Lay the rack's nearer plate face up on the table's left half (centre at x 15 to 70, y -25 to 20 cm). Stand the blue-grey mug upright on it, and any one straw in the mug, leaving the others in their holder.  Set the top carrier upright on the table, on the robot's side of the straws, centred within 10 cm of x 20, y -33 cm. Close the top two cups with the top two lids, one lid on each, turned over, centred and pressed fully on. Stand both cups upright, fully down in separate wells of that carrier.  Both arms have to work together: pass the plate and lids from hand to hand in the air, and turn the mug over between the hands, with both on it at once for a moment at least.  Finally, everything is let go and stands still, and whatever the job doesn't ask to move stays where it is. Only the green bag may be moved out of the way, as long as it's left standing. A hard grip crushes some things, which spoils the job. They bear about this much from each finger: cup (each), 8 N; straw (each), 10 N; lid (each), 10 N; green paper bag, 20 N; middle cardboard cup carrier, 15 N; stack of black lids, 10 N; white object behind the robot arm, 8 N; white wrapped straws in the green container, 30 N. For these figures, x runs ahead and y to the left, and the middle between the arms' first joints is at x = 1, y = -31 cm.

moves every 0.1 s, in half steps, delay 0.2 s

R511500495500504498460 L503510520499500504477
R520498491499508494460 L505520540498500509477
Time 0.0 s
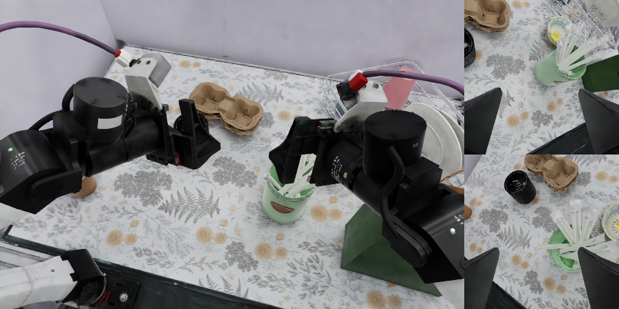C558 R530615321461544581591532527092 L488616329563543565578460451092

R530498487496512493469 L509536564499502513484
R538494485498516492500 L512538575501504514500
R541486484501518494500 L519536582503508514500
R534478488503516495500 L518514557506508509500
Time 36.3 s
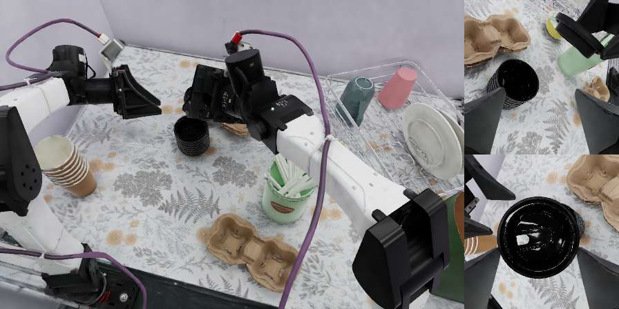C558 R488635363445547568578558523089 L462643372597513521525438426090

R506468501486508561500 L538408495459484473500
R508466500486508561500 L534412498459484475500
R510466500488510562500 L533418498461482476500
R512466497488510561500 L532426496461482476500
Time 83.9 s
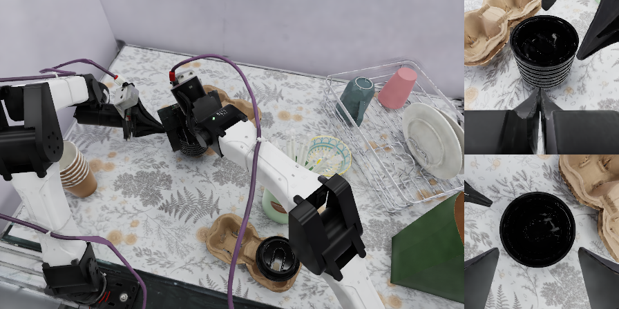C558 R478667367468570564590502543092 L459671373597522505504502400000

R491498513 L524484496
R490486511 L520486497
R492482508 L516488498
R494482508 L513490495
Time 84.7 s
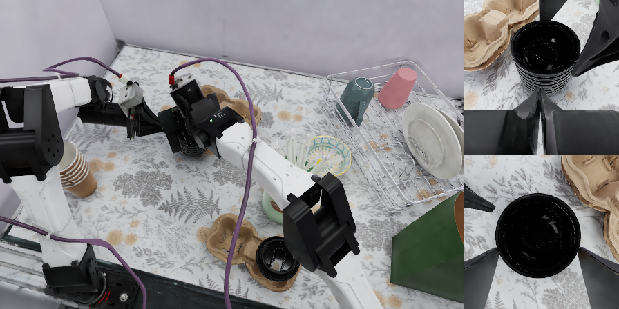C558 R477670368468570564590502543092 L462670373597523505504503400000

R499494502 L504496499
hold
hold
hold
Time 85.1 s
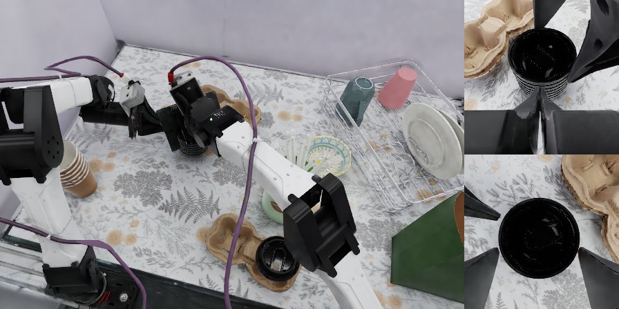C558 R476669368467569564590502543092 L463669372598522504503503400000

hold
R498500499500500500495
R500500498500500500495
R500500498500500500495
R502500500500500500495
R500500500500500500495
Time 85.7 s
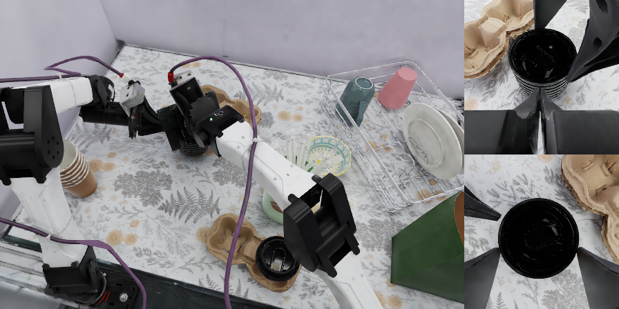C558 R476669368467569564590502544089 L463669372598522504503503400000

R500500500500500500495
R498500499500500500507 L500502500
R494500499 L504502499
R489500498 L508502498
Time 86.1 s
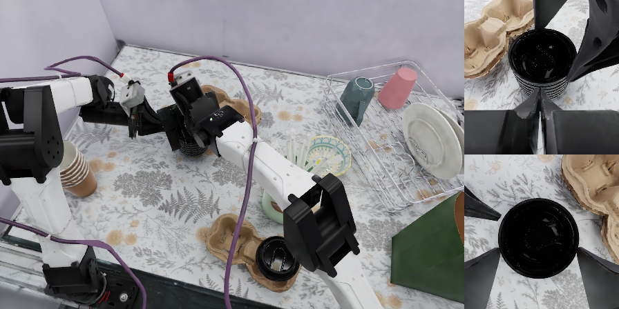C558 R476669368467569564590502544089 L463669372598522504503503400000

R486500501 L511502495
R489502498 L511498495
R492508494 L510494498
R494506491 L509490496
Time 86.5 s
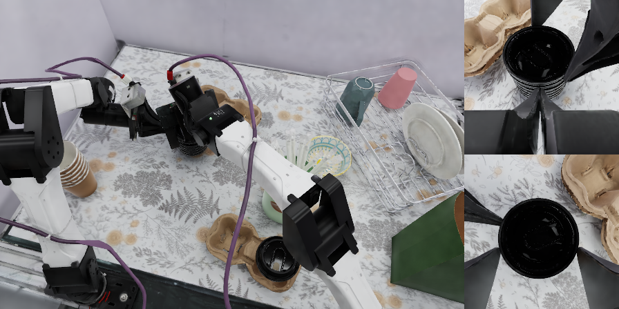C558 R476668370467568565590502543089 L463670372598522505504502400000

R494508491 L509490496
R494504491 L509490496
R494500491 L509490494
R494490491 L509490494
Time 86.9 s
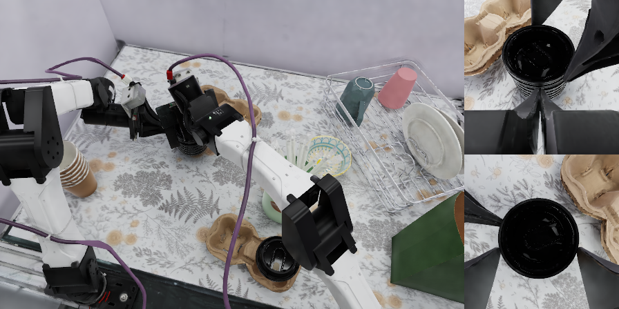C558 R476668370467568565590502543089 L463670372598522505505501400000

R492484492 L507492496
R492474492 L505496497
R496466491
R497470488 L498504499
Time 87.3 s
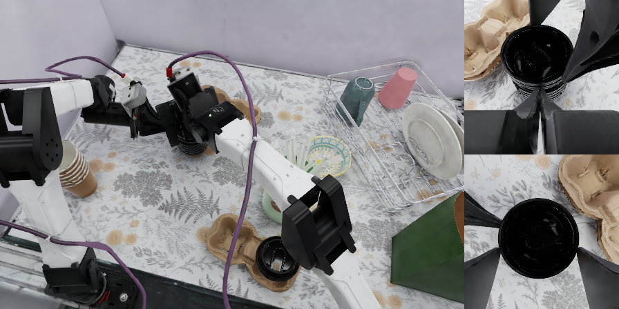C558 R476665370468568566591501542089 L464668372598522504503504400000

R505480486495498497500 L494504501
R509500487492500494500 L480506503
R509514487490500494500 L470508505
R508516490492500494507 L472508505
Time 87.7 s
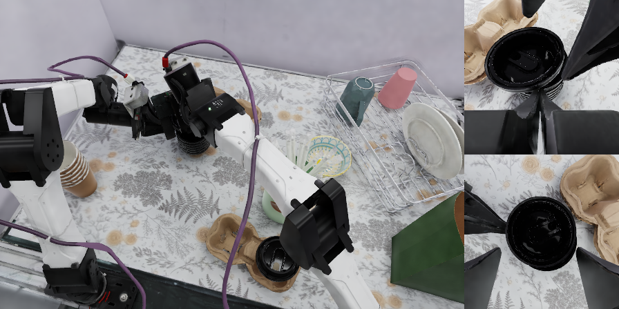C558 R474658370466566567590503544086 L465668371598522503502503400000

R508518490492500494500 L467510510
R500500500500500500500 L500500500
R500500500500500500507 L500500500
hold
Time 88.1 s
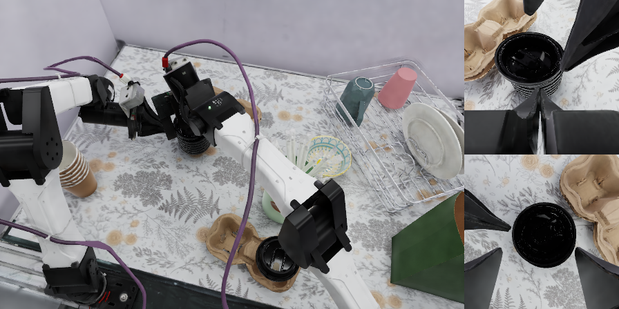C558 R475659370467568566590502543084 L463668371598522503503503400000

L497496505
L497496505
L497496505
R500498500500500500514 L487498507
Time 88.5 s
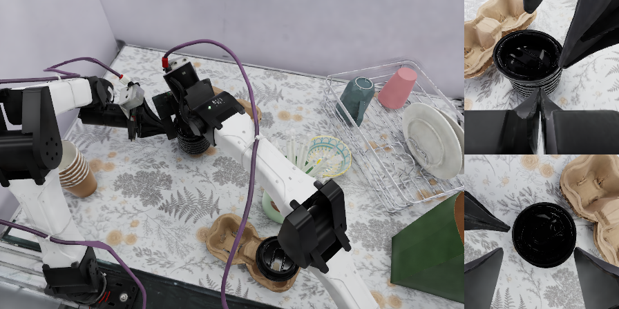C558 R475659370467568566590502543082 L463668370598522503503502400000

R500498500500500500510 L480502509
R502506500500500502508 L462508515504500501500
R506510499503500505500 L451516518
R511524495504500509500 L454524515
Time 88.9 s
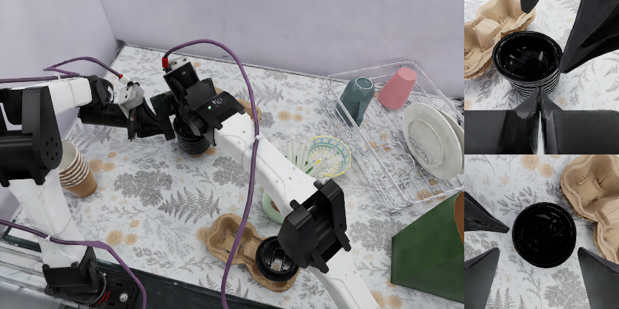C558 R475659370467568566590502544091 L463667371598521503502504400000

R514504497508500517500 L469526501
R502456508518500524500 L486518495
R496460511516500523500 L491512498
R497466521515500519500 L492512502
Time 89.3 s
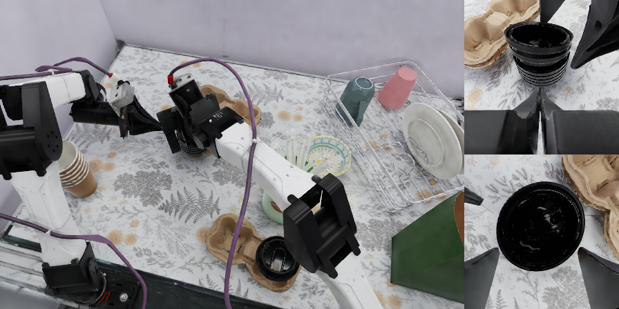C558 R476670366466570563590503544091 L457668372598520504504505400000

R501466522512502518500 L490514502
R507464519511502514500 L492514502
R510470516507502511500 L494516499
R508476517506502509500 L494512499
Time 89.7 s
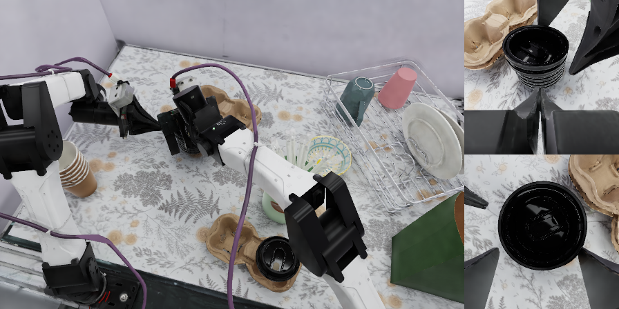C558 R475671368462565566589506545091 L457668373598520504503505400000

R509480519504502507500 L494506499
R509482519503502505500 L494502501
R510484516503504505500 L496502501
R510484516503504505500
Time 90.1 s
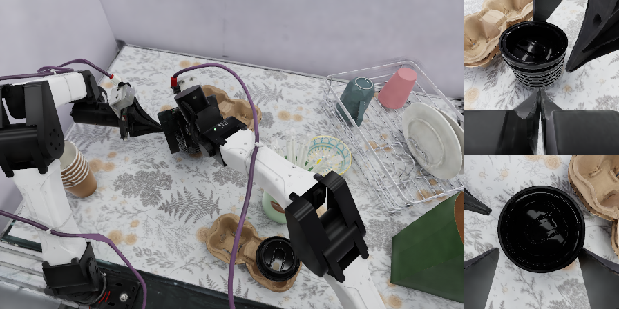C558 R475670368461563567589508545091 L457670372598521503502504400000

R510484516503504505500
R510484514
R510484514
R510486514
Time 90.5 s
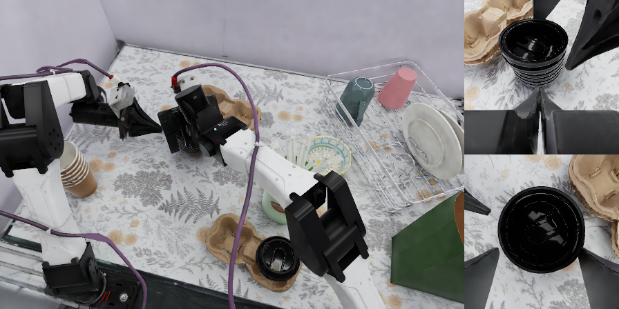C558 R474670369460563567589508545091 L457670372598522503502504400000

R506486509
R501488504
R498490499
R496490499
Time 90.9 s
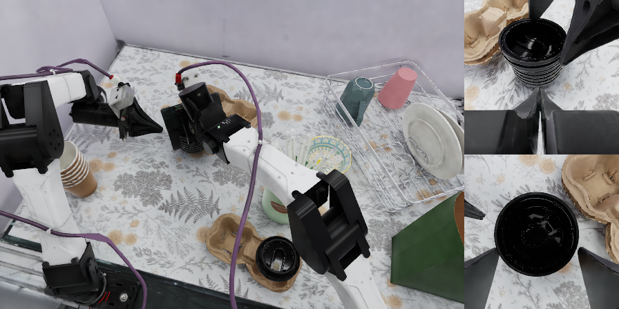C558 R476670371461562568589509544091 L457670372598522503502504400000

R498492499
R498492499
R498492499
R498492499
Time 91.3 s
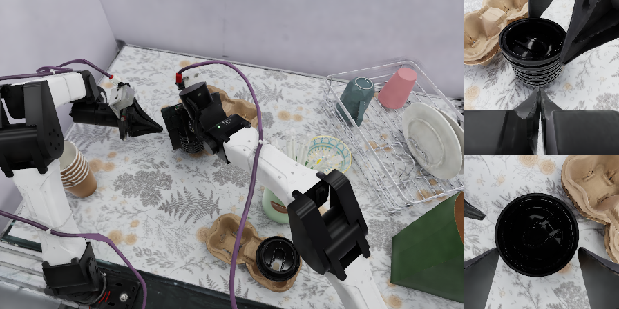C558 R476669371460562568589509544091 L457670372598522503502504400000

R498492499
R498492499
R498492499
R498492499
R498492499
R498492499
R498490500
R496488501503498503500
R497486503505498505500
R495486503506498507500
R497488503505500505495
R500500500502500501495
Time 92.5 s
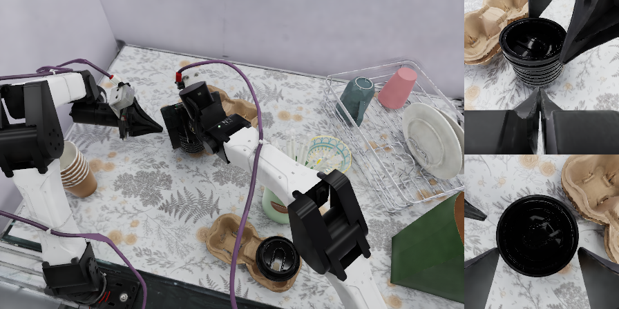C558 R475667371459560569589510544091 L457670373598522503502504400000

R503512497498500500495
R503520497498500499495
R505520495498500499495
R505518497
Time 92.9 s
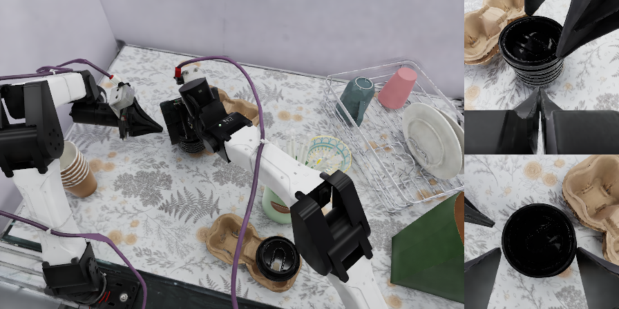C558 R475665372458558570589511545086 L457670373598522503502504400000

R505516497
R502508500
hold
hold
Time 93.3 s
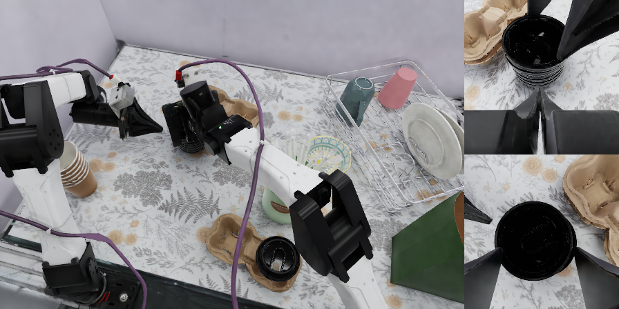C558 R475667371458558569589511545083 L457670373598522503502504400000

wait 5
R502502500499500496500
R501502498498500492500
R503502495497500488500
R504500493496500484500
R503502495498500484500 L504498499
R506512499498502482500 L506498501
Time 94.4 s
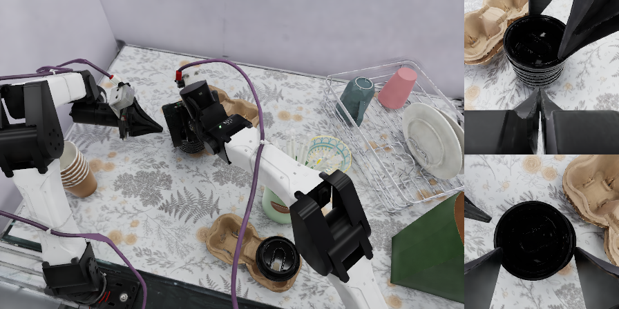C558 R475666371459560569589510545083 L457670373598522503502504400000

R507524496498502482500 L511496502
R505532495495500481500 L515494503
R502540493496500482500 L519490504
R501538494496500484500 L524486505
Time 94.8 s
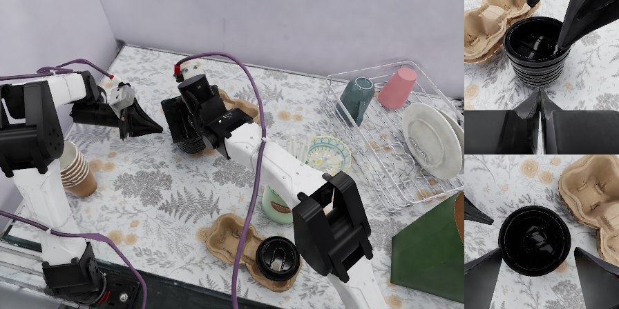C558 R476663371461560570590508544083 L457671373597522504503503400000

R501540496497500486500 L526484506
R502542493497500486500 L526484506502502500500
R502542493497500486500 L526486506
R502542493495500487500 L524486505
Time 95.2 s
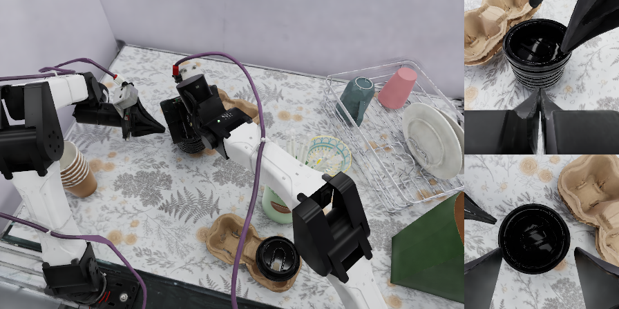C558 R476663371462561570590506544083 L459670373597523504503502400000

R502542493495500487500 L519486504
R502542493495500487500 L515486503
R502542493495500489500 L511488504
R502540493495500489500 L511488502
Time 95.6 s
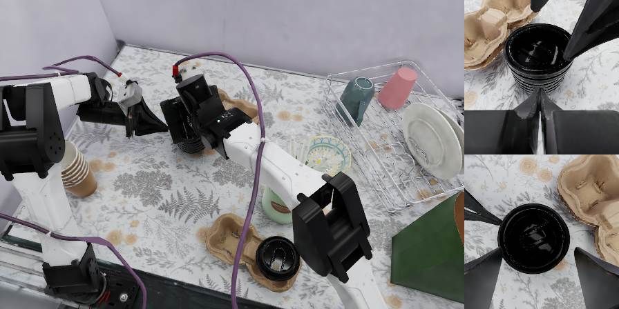C558 R476663371462561570590506544083 L460670373597523504504501400000

R501540494495500489500 L510488500
R503536495496500491500 L510488500
R503524497497500495500 L508490498
R504506501 L504494501
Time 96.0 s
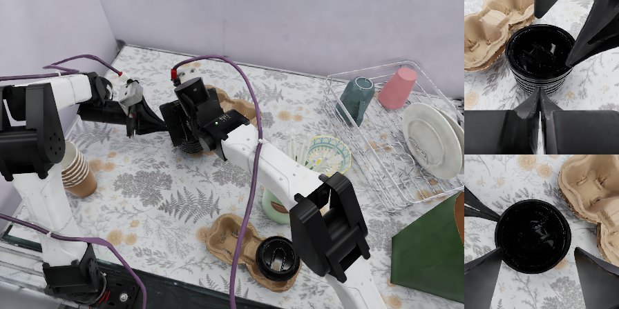C558 R476667370464563569590503544083 L461670374597523504503502400000

R504506501
R504506501
R504506501
R504508501
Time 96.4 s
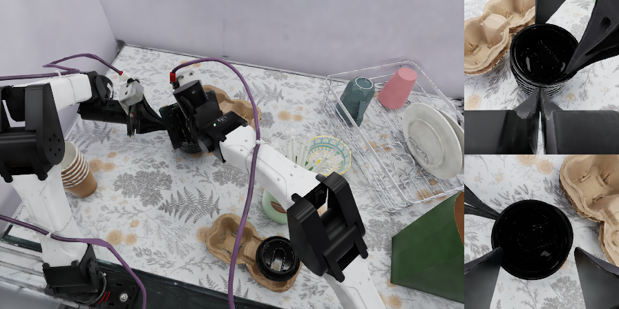C558 R476667370464563569590503544083 L462669374597523504503503400000

R504506499
R502506500
R501506498
R502506500
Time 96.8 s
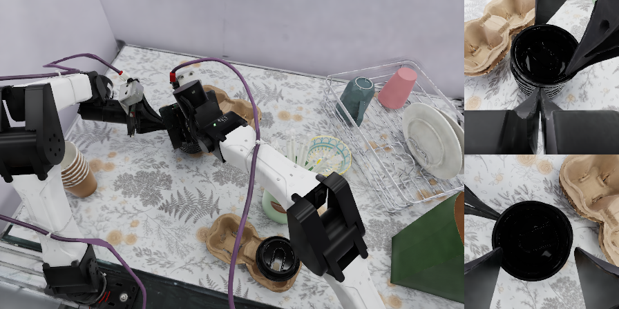C558 R476667370464563569590503544083 L462669374597522504503503400000

R501506498
R501504498
R501504498
R501500498 L496504499
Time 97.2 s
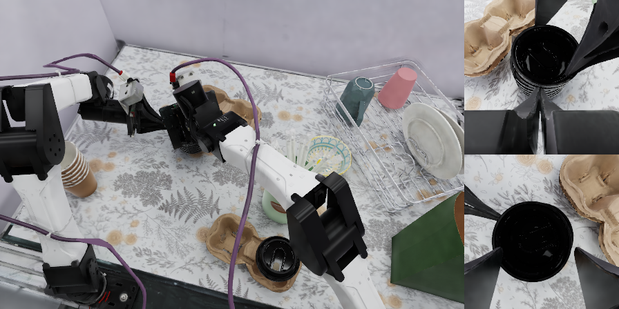C558 R476667370464563569590503544083 L462668374597522504503503400000

R501496498 L492504500
R501486498 L487506499
R501476498 L484506502
R503470495500500500510 L481508505
R502466491502500500510 L480510509
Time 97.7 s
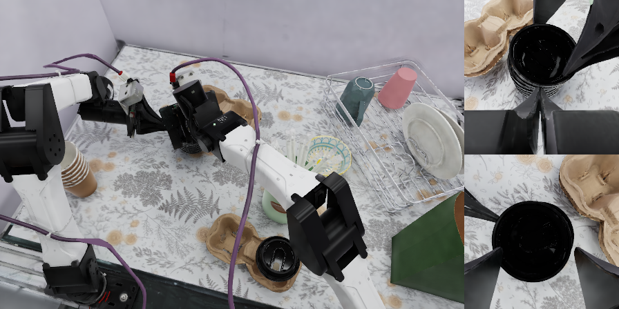C558 R476667369465565568590502544083 L462668372598522503502502400000

R502460491505500503508 L477514508
R502454493505500503500 L476514510
R500448498508500506500 L476514510
R501442496508500506500 L474514510
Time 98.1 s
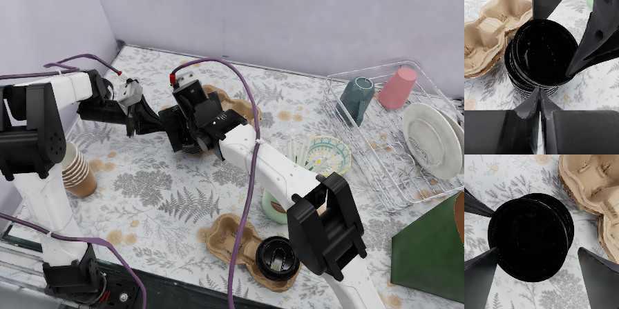C558 R478668368467567566590501544092 L461668372598522502501502400000

R499436496510500508500 L471516509
R497432497511500510500 L471516509
R498432499511500510500 L475516508
R496428499513500511500 L479512507
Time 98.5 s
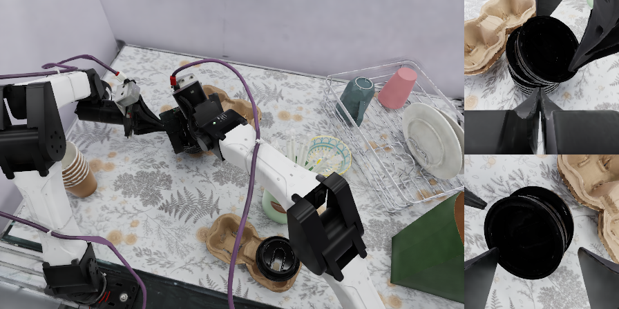C558 R479670367468569565590500544092 L460669372598521502501503400000

R494426501513500511500 L483512508
R492424502513500513500 L483512508
R491418504515500513500 L483514508
R491420504513500513500 L485512508
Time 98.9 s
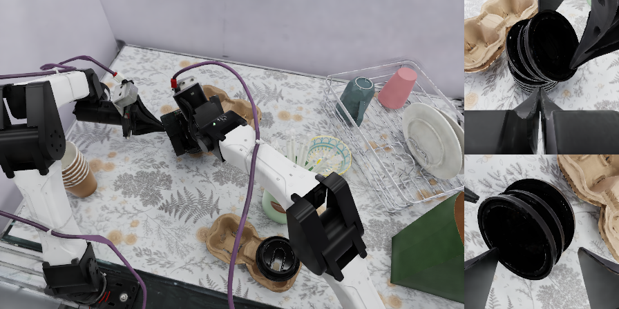C558 R479671366469570564590500544092 L459669372598521502501503400000

R489428507513500513500 L489510505
R489446507511500512500 L494504501
R491474504506500507500
R496502501 L500504498
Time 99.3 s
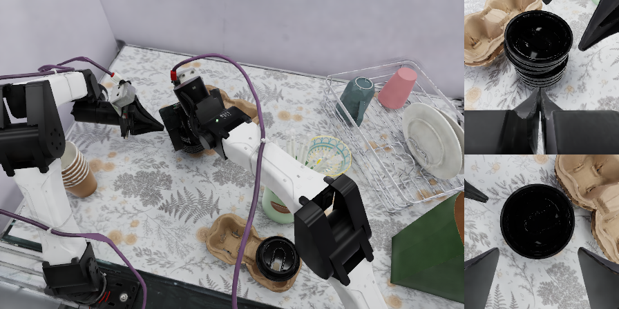C558 R479661367466565568590501544092 L457670374598521503503503400000

R497518497 L500504498
R499520496 L500504498
R500520498 L500504498
R500520498
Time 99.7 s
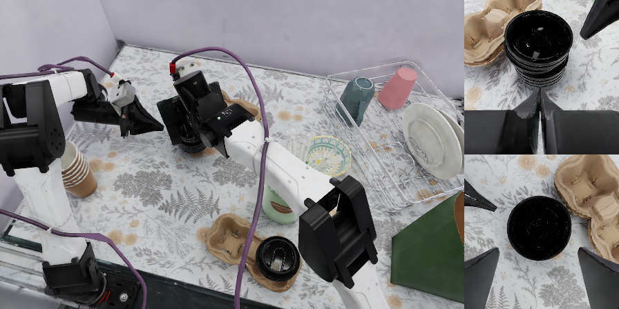C558 R478658367465563569590502544092 L457670374598521503502503400000

R501520498
R501520498
R501518498
R500516500
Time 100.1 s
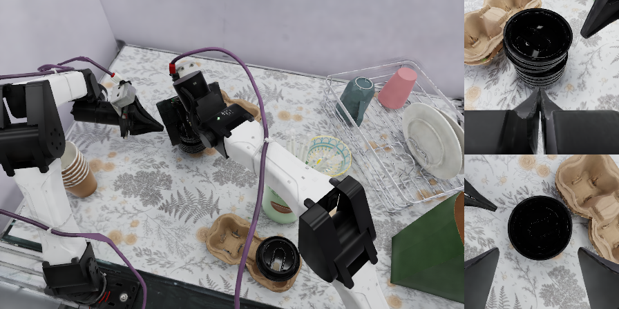C558 R478659367465563569590502544092 L457670373598522503502503400000

R500514500
R500514500
R500512500
R500510500
hold
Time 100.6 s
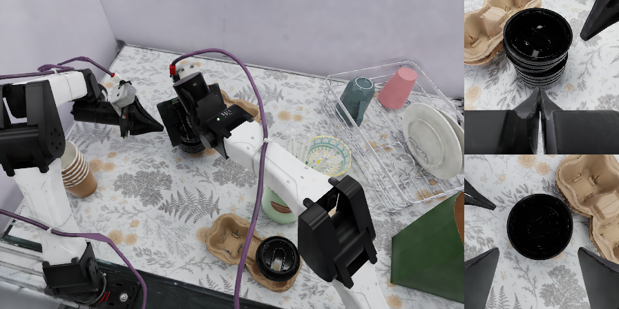C558 R478660367465564569590502544092 L457670373597522503502503400000

hold
hold
R500496500
R499502502503500497500
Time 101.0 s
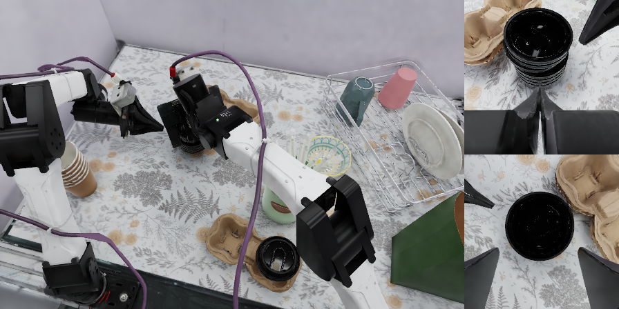C558 R478661367465564568590502544092 L457670374597522503502504400000

R499508502507500494500
R496518507510500489500
R496524511511500487500
R497524513513500487500
R500520516512502489500
R501514520510502491500
R499508521511502493500
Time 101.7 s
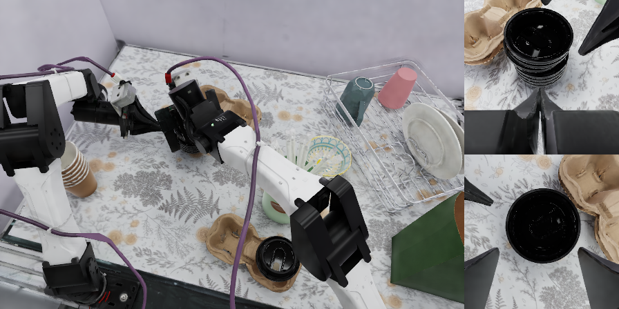C558 R477665367468565569589497545092 L457670374597522503502503400000

R497506523509502496500
R494496526510500498500
R491482525513500501500
R493474522513500501500
